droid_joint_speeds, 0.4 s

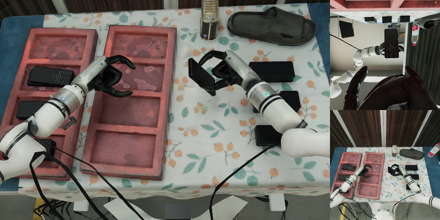R joints 42 -94 19 -79 -63 42 27, 458 -58 140, 0 100 -1, 100 0 0, 54, tips -36 88 123, -51 132 138, -41 82 79, -53 83 61, -69 81 50. L joints -12 -104 -57 -79 -26 -8 104, 439 125 145, -4 -100 -4, 100 -4 3, 67, tips 36 84 124, 57 139 138, 53 77 89, 60 78 64, 75 77 52. Camera 1 -3 890, 43 5 -90, 2 -100 -4

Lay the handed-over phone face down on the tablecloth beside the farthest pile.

[0.66, 0.05, -0.23, 0.17, 1.29, -0.04, -1.23, 0.64, 0.000, 0.000, 0.000, 0.000, 0.000, 0.000, 0.000, 0.000, 0.000, 0.000, 0.000, 0.000, 0.000, 0.000, 0.000, -0.27, 0.56, 0.13, 0.24, 0.10, 0.08, 0.04, 0.28, 0.000, 0.000, 0.000, 0.000, 0.002, 0.000, 0.000, 0.000, 0.000, 0.000, 0.000, 0.000, 0.000, 0.000, 0.000]
